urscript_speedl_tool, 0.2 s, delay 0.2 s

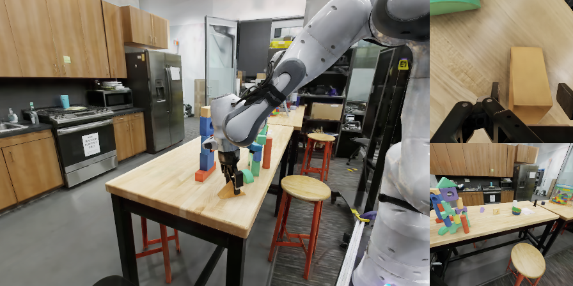R 77 394 687, 16 98 6, 36 0 -93, 68. Camera 422, 1 30 95, 100 -2 0

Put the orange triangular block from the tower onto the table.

speedl(in_tool([0.001, -0.001, -0.013, -0.01, 0.01, 0.00]), a=5)
rq_move(50)
